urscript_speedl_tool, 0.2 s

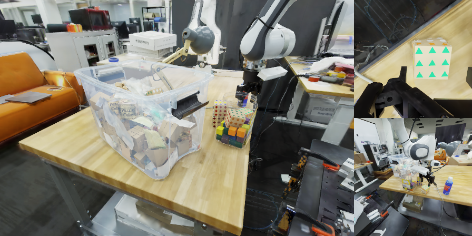R 318 341 729, 0 100 0, -86 -1 -52, 79. Camera 433, -1 49 87, 100 2 0

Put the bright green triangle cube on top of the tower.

speedl(in_tool([0.000, -0.002, 0.001, 0.00, 0.00, 0.00]), a=5)
rq_move(25)
